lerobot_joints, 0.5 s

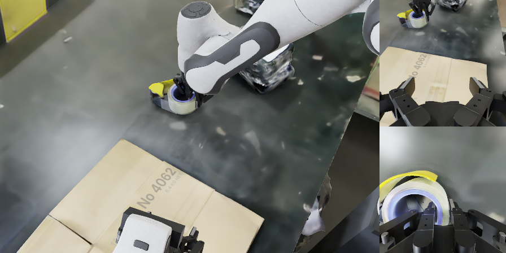R joints 1 36 -3 -108 3 144 38, 632 -346 38, -1 1 -100, -100 -6 1, 17. L joints -28 -3 5 -144 -77 144 74, 450 53 213, 15 -69 -71, -98 -21 0, 85. Camera 305 221 876, 29 -48 -83, -86 -52 0
{"right_j1.pos": 1.1, "right_j2.pos": 35.9, "right_j3.pos": -2.9, "right_j4.pos": -107.9, "right_j5.pos": 3.2, "right_j6.pos": 143.5, "right_j7.pos": 37.8, "right_grip.pos": 19, "left_j1.pos": -28.3, "left_j2.pos": -3.2, "left_j3.pos": 4.8, "left_j4.pos": -143.5, "left_j5.pos": -76.6, "left_j6.pos": 144.1, "left_j7.pos": 73.8, "left_grip.pos": 100}

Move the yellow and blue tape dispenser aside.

{"right_j1.pos": -1.5, "right_j2.pos": 41.5, "right_j3.pos": -3.0, "right_j4.pos": -94.0, "right_j5.pos": 3.2, "right_j6.pos": 135.3, "right_j7.pos": 35.5, "right_grip.pos": 0, "left_j1.pos": -28.3, "left_j2.pos": -3.2, "left_j3.pos": 4.8, "left_j4.pos": -143.5, "left_j5.pos": -76.6, "left_j6.pos": 144.1, "left_j7.pos": 73.8, "left_grip.pos": 100}
